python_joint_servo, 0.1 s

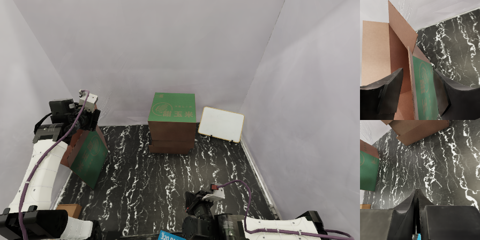R joints 89 49 39 -40 66 85, 147 -99 202, 92 23 -30, 1 -82 -58, 0. L joints 8 85 99 -43 1 24, 412 374 361, 87 11 -47, -7 -93 -35, 50. Camera -78 -56 867, 71 0 -71, 2 -100 1
right.servo_j([1.546, 0.860, 0.681, -0.702, 1.150, 1.490])
right.gripper.move(0.000)
left.servo_j([0.140, 1.487, 1.730, -0.749, 0.014, 0.412])
left.gripper.move(0.050)

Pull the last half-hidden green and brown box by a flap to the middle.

right.servo_j([1.579, 0.863, 0.769, -0.911, 1.174, 1.790])
left.servo_j([0.160, 1.552, 1.818, -0.812, -0.037, 0.354])
